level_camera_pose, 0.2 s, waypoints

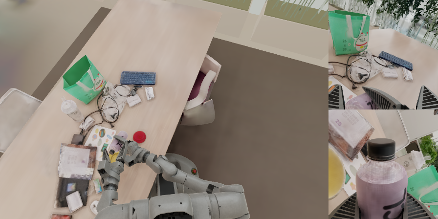R -314 1238 400, -80 33 49, -7 -88 48, 70. L -287 1106 330, -8 37 92, 93 -30 21, 119. Camera 1378, -2 89 45, 100 2 0
R421810350420533549493412548070 L428777333492537592593470521119

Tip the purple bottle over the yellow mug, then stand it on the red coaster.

R420807350421529554488406533029
